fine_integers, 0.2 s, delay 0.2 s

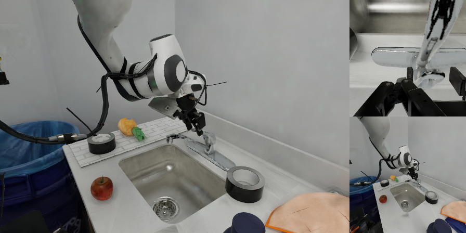R 684 80 137, 38 -7 -92, 16 99 -1, 55. Camera 165 -341 455, 65 66 -37, 71 -70 -1
68382,8035,13713,2134,27392,-582,5512

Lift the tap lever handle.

68670,8047,13594,2126,27366,-538,5469
